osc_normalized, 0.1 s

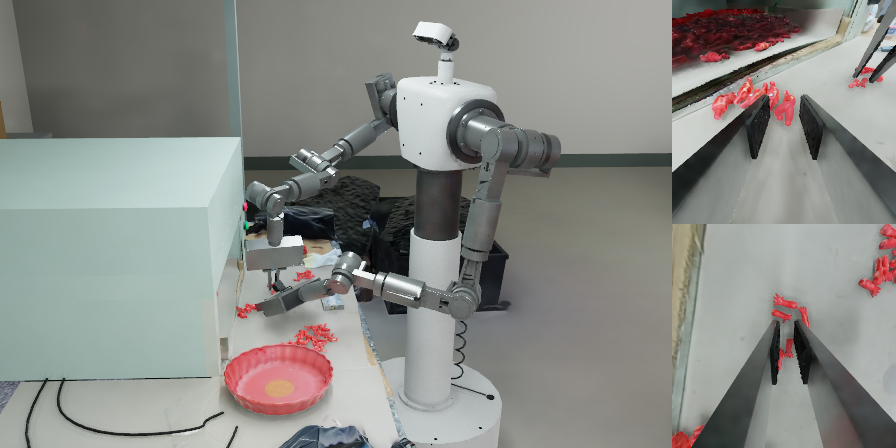R 508 -88 19, -4 -34 -94, -99 11 0, 12. L 568 34 20, 45 -76 -47, -86 -51 -1, 27. Camera 953 1673 878, -33 -88 -34, -94 35 0

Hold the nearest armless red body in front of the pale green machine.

[0.000, 0.000, 0.000, 0.000, 0.000, 0.000, 0.77, -0.002, 0.000, -0.002, -0.002, 0.003, -0.013, 0.76]
